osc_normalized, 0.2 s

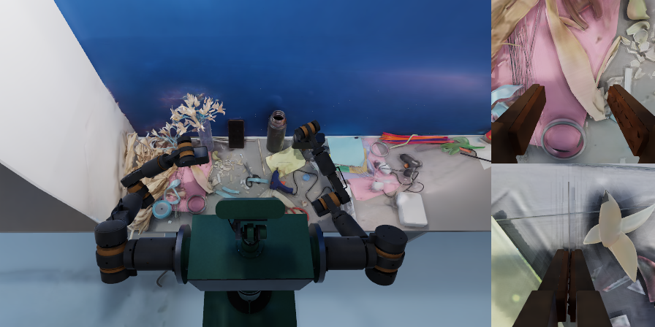R 601 -282 14, 21 -1 -98, -2 -100 1, 1. L 445 240 135, 20 4 -98, 16 -99 -1, 39. Camera -186 5 1266, 49 1 -87, 0 -100 -1

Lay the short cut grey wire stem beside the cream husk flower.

[0.000, 0.000, 0.000, 0.001, 0.001, -0.004, 0.63, 0.000, 0.000, 0.000, 0.000, 0.000, 0.000, -0.12]
